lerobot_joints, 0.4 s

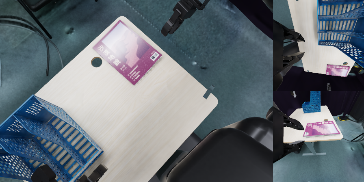R joints -97 -54 138 -58 -116 53 44, 431 -373 97, 6 64 -77, -6 -77 -64, 46. L joints -26 96 -43 -141 153 35 42, 228 190 194, 3 -44 -90, 5 -90 44, 45. Camera 207 39 993, 15 -16 -98, -72 -70 0
{"right_j1.pos": -97.2, "right_j2.pos": -53.5, "right_j3.pos": 138.2, "right_j4.pos": -58.1, "right_j5.pos": -116.5, "right_j6.pos": 53.1, "right_j7.pos": 44.4, "right_grip.pos": 48, "left_j1.pos": -25.6, "left_j2.pos": 96.3, "left_j3.pos": -43.3, "left_j4.pos": -140.8, "left_j5.pos": 152.6, "left_j6.pos": 35.2, "left_j7.pos": 42.2, "left_grip.pos": 47}

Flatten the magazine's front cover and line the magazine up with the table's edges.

{"right_j1.pos": -84.7, "right_j2.pos": -47.8, "right_j3.pos": 130.6, "right_j4.pos": -49.8, "right_j5.pos": -119.2, "right_j6.pos": 50.2, "right_j7.pos": 42.3, "right_grip.pos": 45, "left_j1.pos": -25.6, "left_j2.pos": 96.3, "left_j3.pos": -43.3, "left_j4.pos": -140.8, "left_j5.pos": 152.6, "left_j6.pos": 35.2, "left_j7.pos": 42.2, "left_grip.pos": 47}
